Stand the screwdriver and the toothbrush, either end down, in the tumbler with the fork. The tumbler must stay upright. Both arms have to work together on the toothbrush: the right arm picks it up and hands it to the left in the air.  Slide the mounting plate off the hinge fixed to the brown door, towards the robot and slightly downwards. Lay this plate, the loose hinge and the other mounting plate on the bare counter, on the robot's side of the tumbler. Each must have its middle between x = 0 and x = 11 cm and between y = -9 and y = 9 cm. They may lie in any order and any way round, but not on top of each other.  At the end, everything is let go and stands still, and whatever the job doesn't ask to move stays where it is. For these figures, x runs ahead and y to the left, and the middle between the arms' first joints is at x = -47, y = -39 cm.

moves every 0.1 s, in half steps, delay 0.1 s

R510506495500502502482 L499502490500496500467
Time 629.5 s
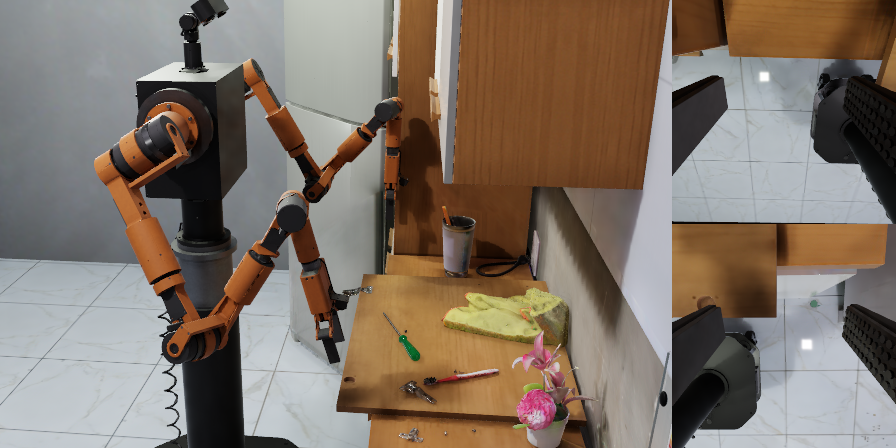C520 R499700596526597499489502401073e436682582 L537697795497600502492501400072e487669802

R517512488501504506482 L498500478498490500467
R540522478501510510487 L497504454496480502476
R559534467504516514500 L495506434494470505494
R578542459504520518500 L492508410493460507500
R592548454504524520500 L492512394491452507500
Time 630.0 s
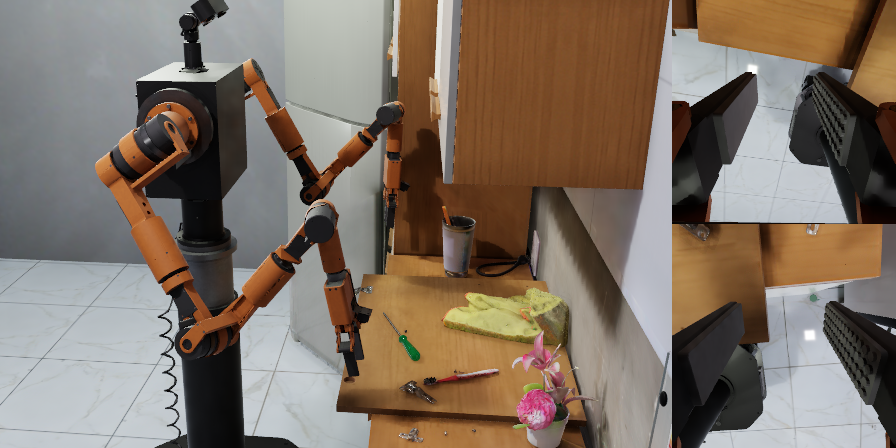C520 R511706590518598498479502402053e442679582 L536699784495600498512498401037e486670793

R593548452504524520500 L492512388489448507500
R590548454504522518500 L490510388489446507500
R571546466504516514500 L490512392491446507500e476500432
R552544474503512512500 L492512394491448507500e476500446
R527534485503506508500 L491510398489450507500
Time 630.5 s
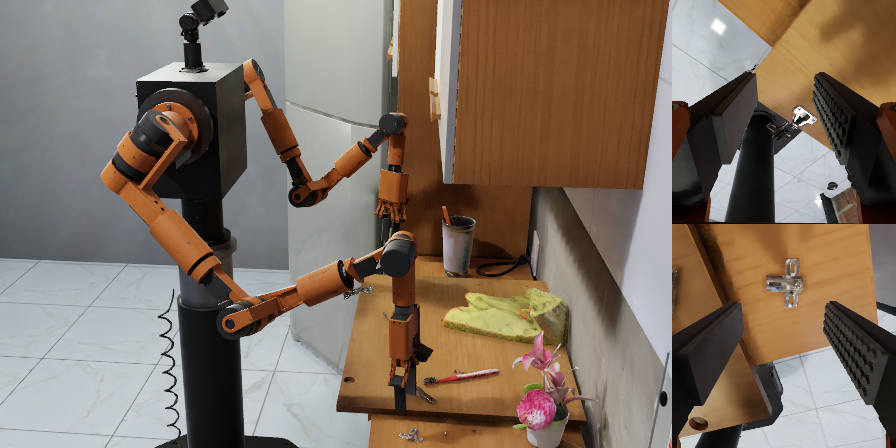C520 R534720579502600500459500409053e460669584 L533703753492598484564493424038e480670769

R508526495 L491510396489446507500
R498516500 L491512398491446507500
R496504500 L491512400491448507500e478518500
R496502498 L491512398491448507500e481520510
R496502498 L491512398491450507500
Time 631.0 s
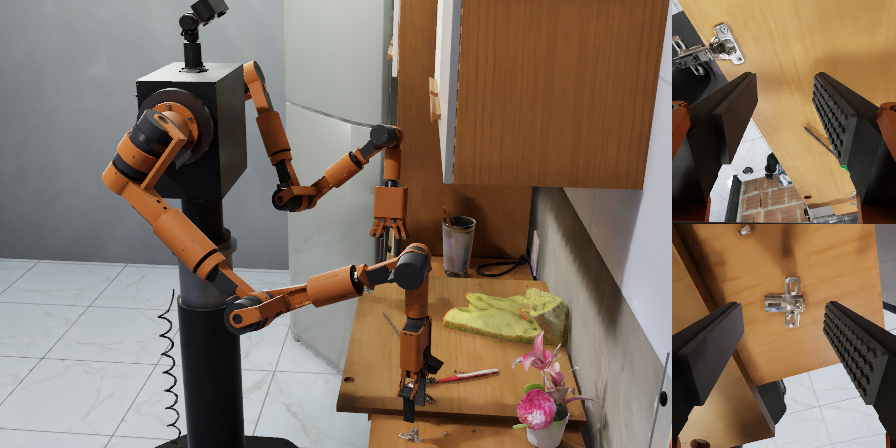C520 R536722578501600500458501409053e463667584 L531706725497596472595494469038e473671760

R496502500 L490512394489450507500
R494502501 L490514392489448507500e484514504
L491514398492452505500e489512507
L492516406494458505500
L496520424494468503500
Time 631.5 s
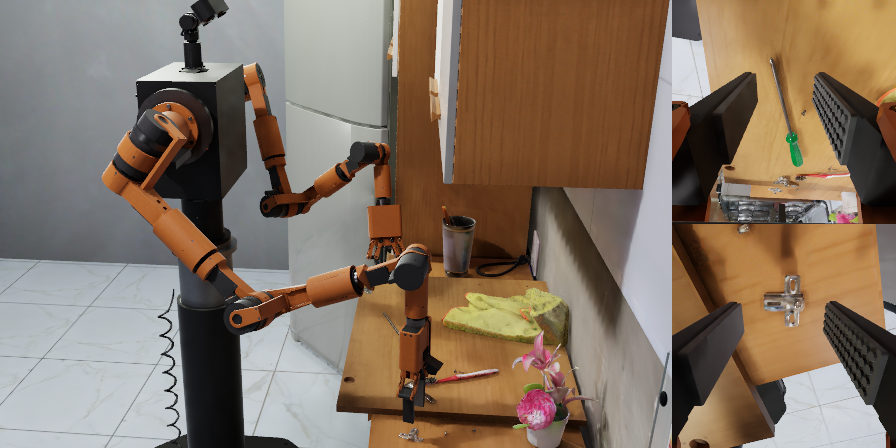C520 R536723578501600500458500409053e463667584 L530709700505594465599499513038e469674760

L495524440494476503500e492506499
L497524468496486502500e497506508
L499522490
L500510500
L502500500
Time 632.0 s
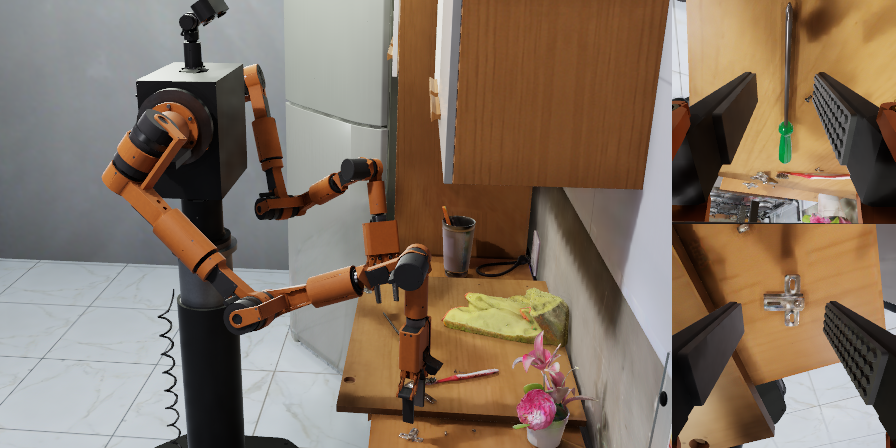C520 R536723578501600500458500409053e463667584 L529715689509593463596502528038e467676759

hold
hold
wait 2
R500514500 L500512502500500500486
R500528500 L502526502500500500486
R500540500 L502540502502500500490
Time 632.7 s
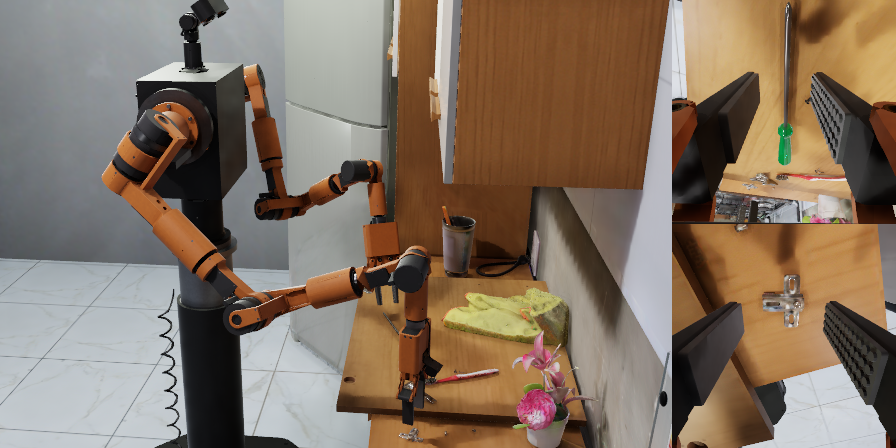C520 R536725578501600500458500409053e462667585 L529717689509592463596501527029e466676760

R500548500498502500500 L504546500
R498542500 L502540502
R498532500 L502532502500502500500e502508522
R500516500500498500476 L500518500500502500477e508504519
R500504500500498500476 L500504502500500500477
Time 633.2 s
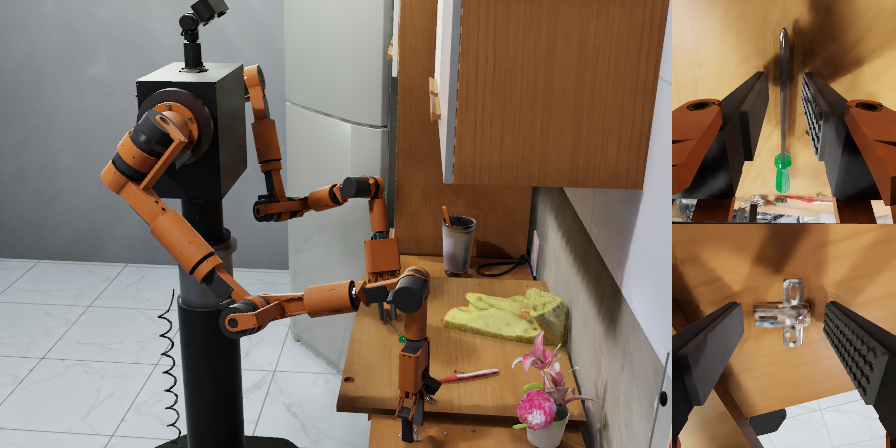C520 R536734578501600500458500409049e460670586 L530727689509593464596501527018e465678763

R500500500500500500483 L500498500500500500486
R500500500500500500492
R500500500500500500492
R500500500500500500492
R500486500 L500486500
R500472500 L500472500
R499448510 L514448515508504495496
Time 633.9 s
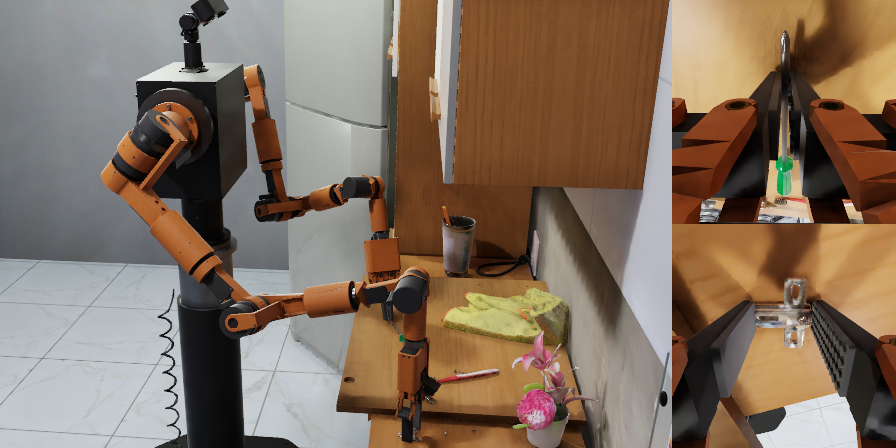C520 R535733579500600500458500409037e461669586 L530725690509593465596502527005e468676763

R500426520 L523432528515506492496
R497436551500496498490 L544422550529510485496
R497452579500494498490 L558416570538514480496
R493478599500492500490 L569408581544518477496
R491494606500492500490 L572404587548518477496
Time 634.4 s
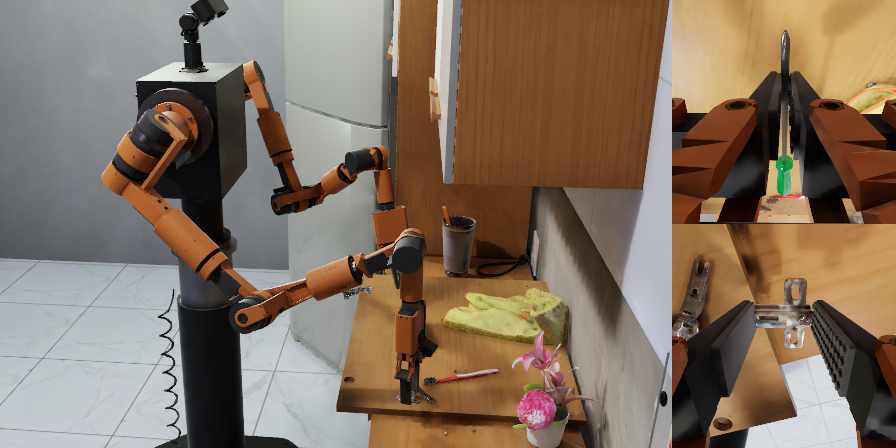C520 R535719591501600499461500408037e463669591 L539707701517597485598485516005e480667762

R492500608500492500490 L572404585548518477496
R492500610500492502490 L574402586550518474496
R492500608502492502490 L567402583550518476496
R494498609502492500490 L565400579550520480496
R492498612500490500490 L561400576552520482496
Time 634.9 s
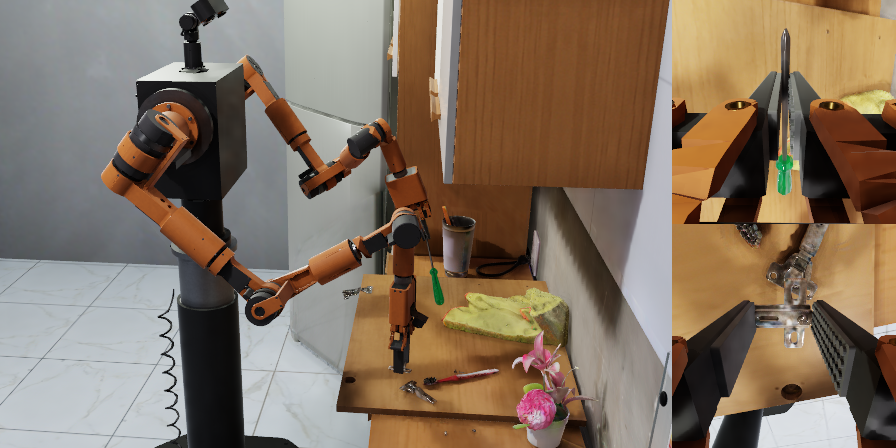C520 R533718623501600500468500405037e465671608 L559679726541587527591463481005e499648764

R492500612500490500490 L556402570553518484496
R492500610500492500490 L549404563555520486496
R492498610500492500490 L545404557555520488496
R492498612500492500490 L540408552553520490496
R492498610500492500490 L535410548553520492496e509484505
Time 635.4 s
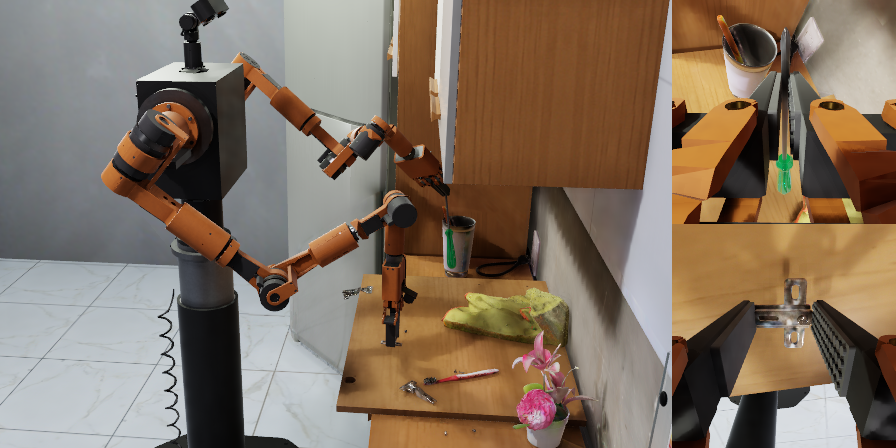C520 R530718652500600500476500403037e465670626 L572655743558560555580473446005e509634768

R492498610500492500490 L536414552555518492496e495520509
R492498612500492500490 L532420557553518492496
R492498612502490500490 L531438577542518493496
R492498610502490498490e511472549 L529458597532518495496
R492498610500492498490e513468547 L523486596518512496496e495550599
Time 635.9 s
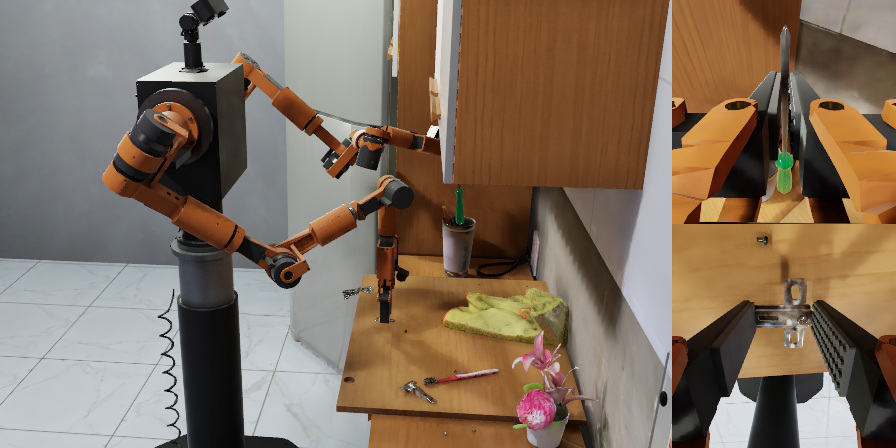C520 R528718680501600500483500402037e466664643 L581636762572529563567498425005e510637779

R494498607500492500490 L515506585506508497496e487548584
R494496595500492500490 L508510557
R495496579500494500490 L504506538
R496498553 L502502516e484530504
R498498534500496500490 L500502504e479536488
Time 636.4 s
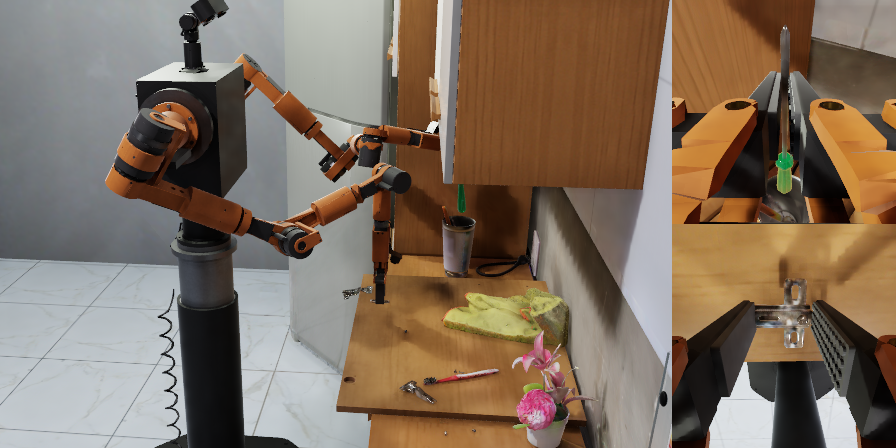C520 R526718702500600500488500401037e468657654 L583637775574526561564500423005e509645794

R500498514
hold
hold
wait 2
R500512500 L502512504498502502496
R500524500 L505522506
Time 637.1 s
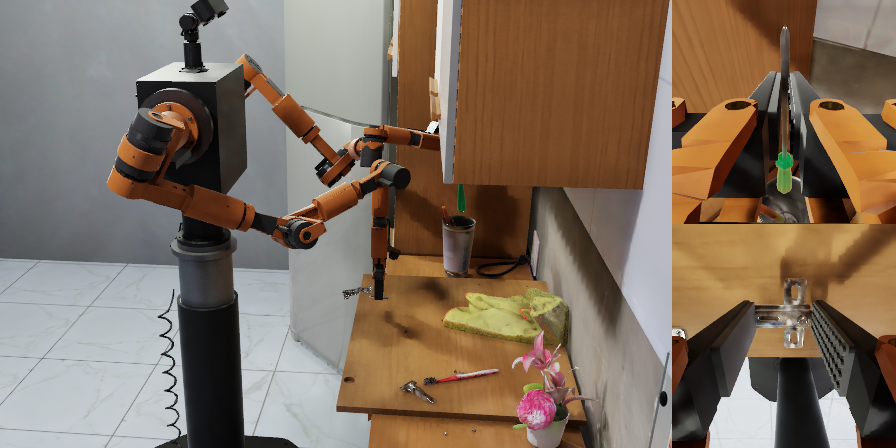C520 R526718706501600500490501400037e469654655 L583637775575526561563499423005e506649792

R502534500 L511548509497500506496e471542493
R502542500 L516570514493500511496e461554490
R500536500 L516584514491500513496
R498528500 L518584516493500513496
R500514500500502500514 L520582516493500511496
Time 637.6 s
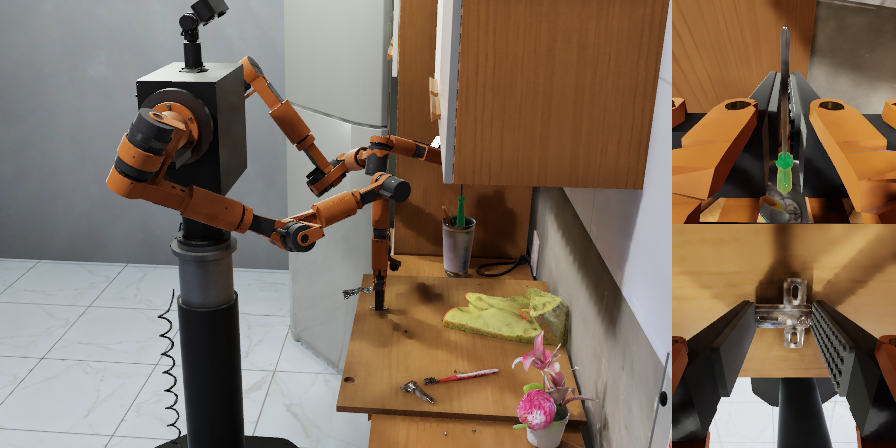C520 R526726706501600501489501401037e468656654 L586652778573535559563500422005e500658793

R500502500500500500513e509498489 L518582518493500511496e470536501
R500500500500500500511e511498487 L513568513495500511496e471532493
L507554505495500509496
L506544501497500506496
L506540501499500506496
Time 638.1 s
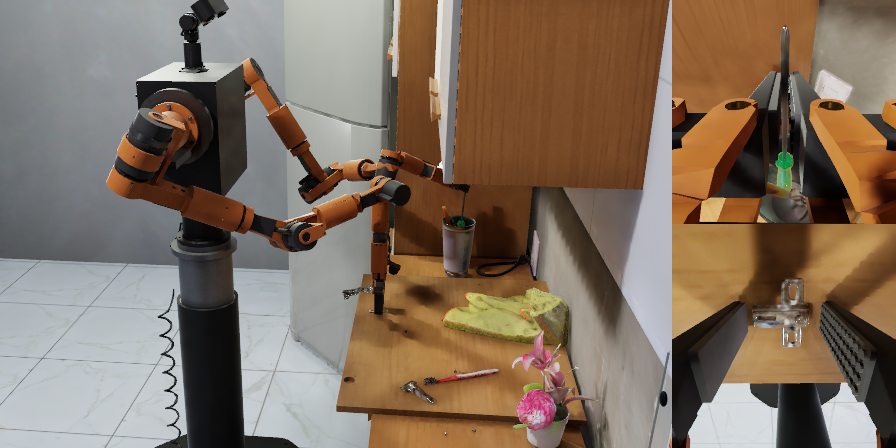C520 R526728706501600500489500401048e469656653 L590671782569545557563502422005e494664793

L504532502
L502524502498500504496
L500512500498500504522
L500502500500500502522
L500500500500500500519
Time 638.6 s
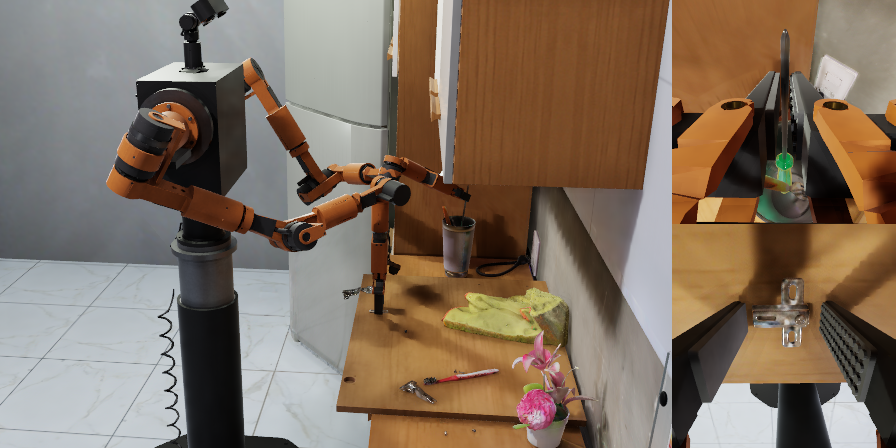C520 R526728706501600500489500401048e469656653 L591677782567548557563504422014e493665793

L500500500500500500505
hold
hold
R500486498 L491494493
R500470498 L482488486
R508454485500498498500 L464482464498502502500
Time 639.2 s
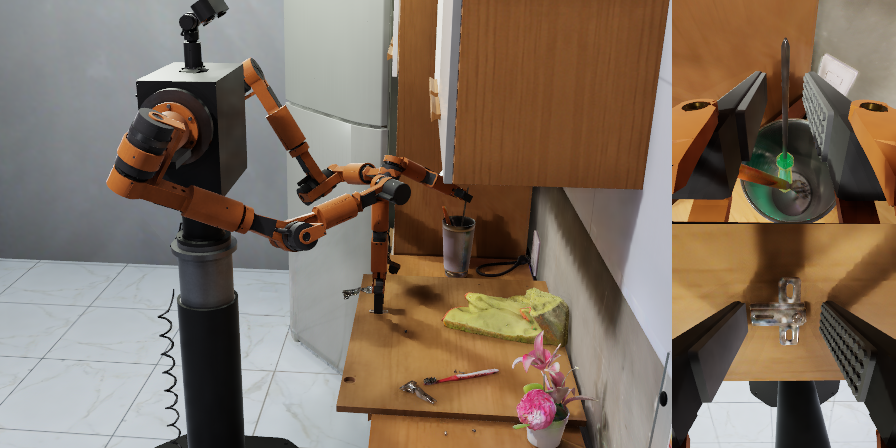C520 R526725705501600500490500401048e470656651 L589676781567548557563504422025e493665791

R515444472 L450478445494504505500
R533464438500492498500 L453500421486512516500
R549484410500488496500 L455524402477518527500
R555492391500490496500 L448538395475522531500
R558494387500488496500 L443544398479524532500
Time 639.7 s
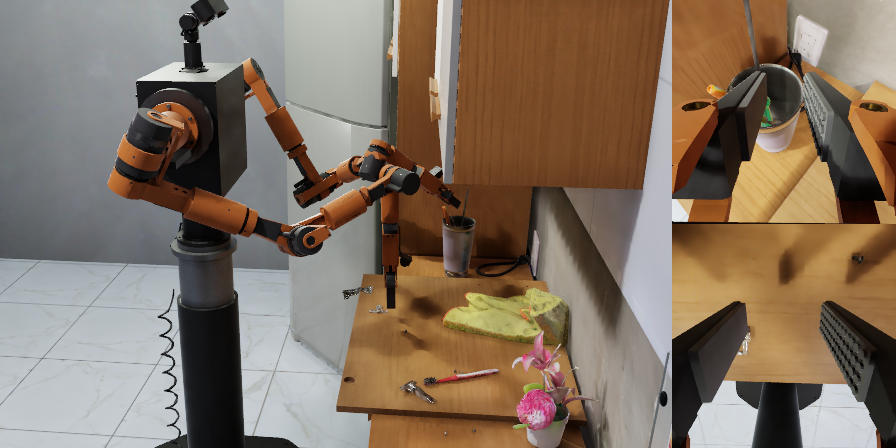C520 R534717690503600499496500400048e474656642 L578676762565563543554503416025e491665782

R558494385500488496500 L431552403484526536530
R556492385500488496500 L424552414488526536530
R558492383502488496500 L418556416490526537521e496498478
R560492385502488496500 L416556417492526537505e500494484
R560492385500488496500 L419554420494528537500
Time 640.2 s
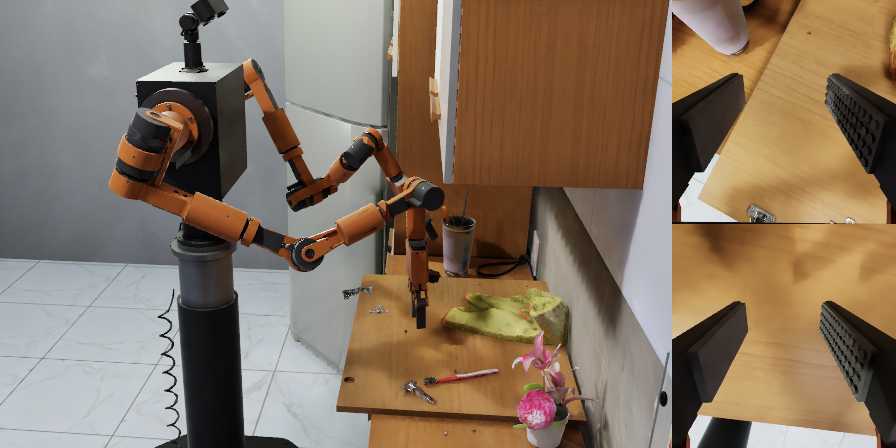C520 R550715657507600501511500401048e480655621 L556692736544588518529505404053e487666771

R558492385500488496500 L419556418492528537500
R558492387500488496500 L417556419492528537500
R556492387500488496500e513478456 L415556419492528537500e502490484
R544502409500492496500e507484473 L421552424494524533500e511486493
R536514428500494498500 L428550431495524531500
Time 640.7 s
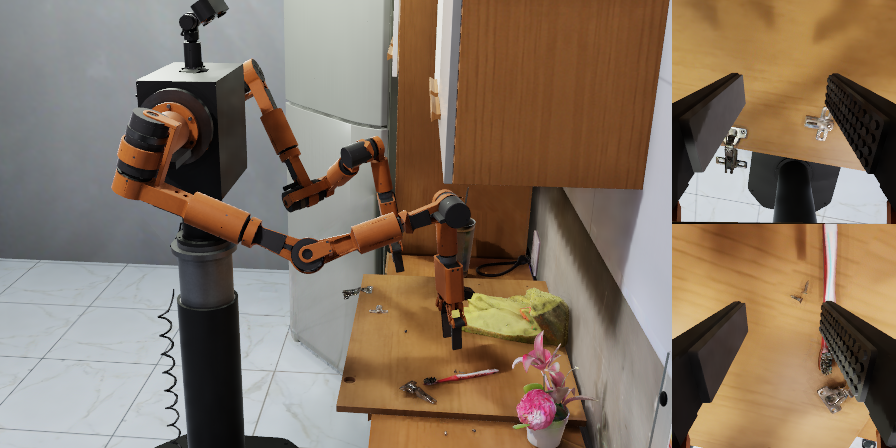C520 R565714629510599502522500402048e484650607 L534707715514599504502504400053e486665766

R522520459 L444548446495518525500
R508520483 L459546458496512519500e508492501
R502514496 L476538479499506510500e518492516
R500504500 L493526495
L500514498
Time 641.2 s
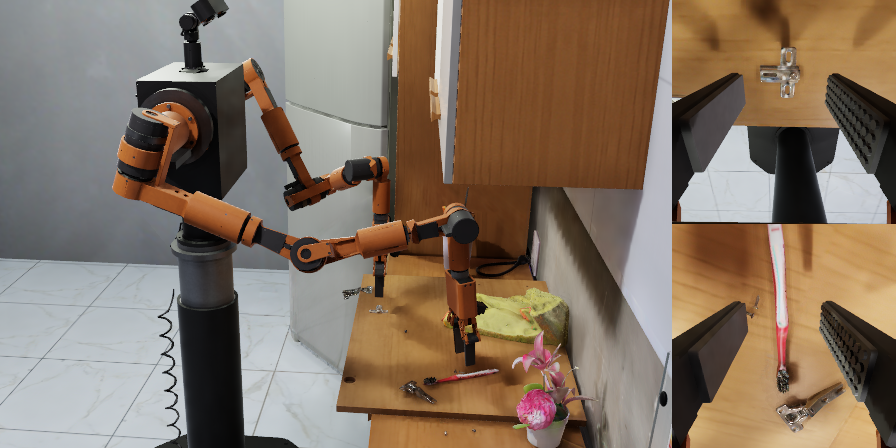C520 R568717623511599501523499403048e485649605 L525716705500600501491501400053e487663765

Re495506509
Re495506509
hold
hold
hold
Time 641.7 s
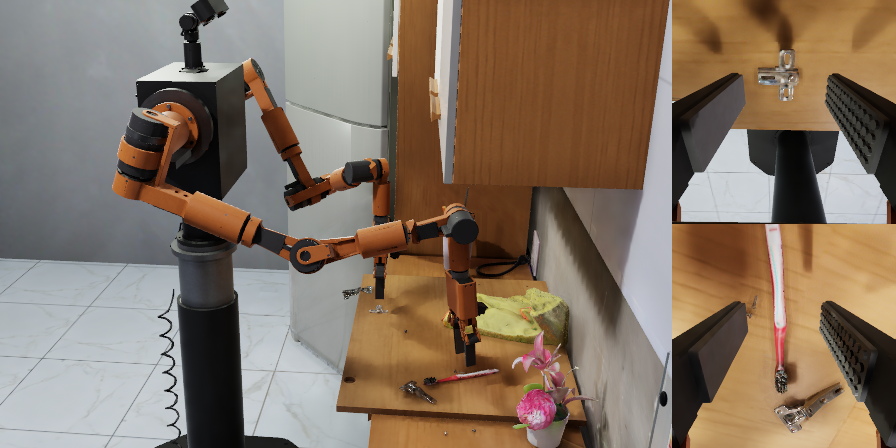C520 R568717623511599501523499403048e484649605 L525717705501600501491501400053e487664765

hold
R494506499500500502480 L498514502498502502500
R488512499500498504480 L498528504
R476526499499498506486 L499540508
R468536498497498510500 L499546508e503508524
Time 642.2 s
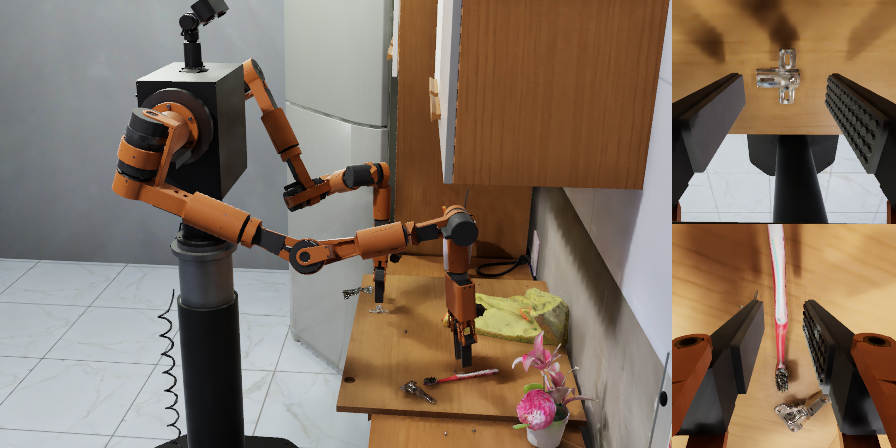C520 R566719623509600502524499403026e484650605 L525721705500600500490500400053e487665766

R478540500499498508500 L497542506e505506524
R494538501 L499530506
R498530500 L500516504500500500475
R498522500e494508515 L500504502500500502475
R500512500500500500473e496506517 L500500500500500500482
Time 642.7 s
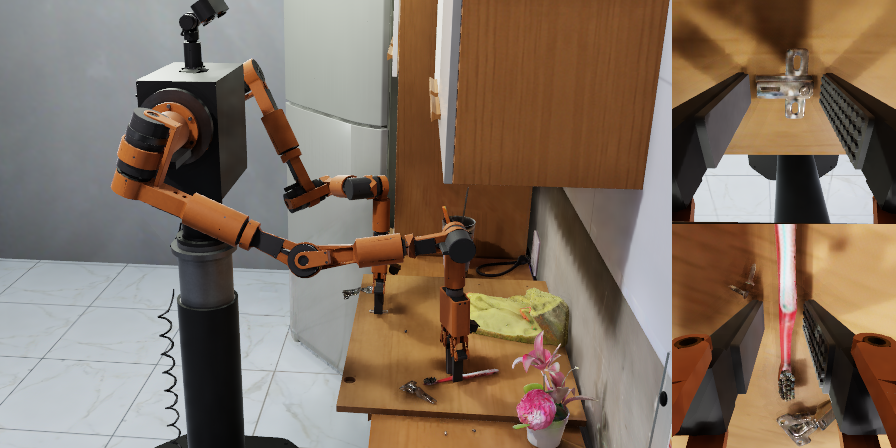C520 R563728623505600501525500403026e483652607 L525729706499600500490500400042e487666770

R498504502500500500473 L500500500500500500492
R498500500500500500484 L500500500500500500491
R498500500500500500489 L500500500500500500491
R500502500500500500489
R500502500500500500489
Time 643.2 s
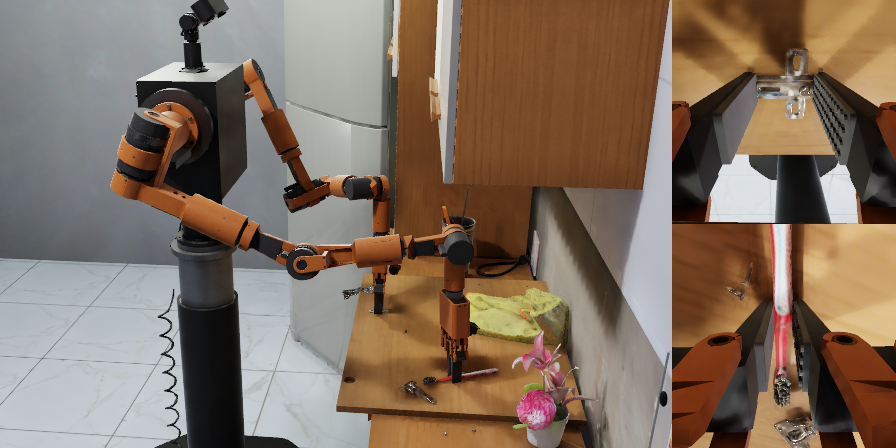C520 R563729623505600501525499403012e482652608 L525729706499600500490500400038e487666770

hold
R500486500 L500488500
R500472500 L500474500
R495454511500506502490 L504464514
R490440521502514502490 L509452527
R483454546504532502490 L519470560502500500490
R473476567504546504490 L526490588
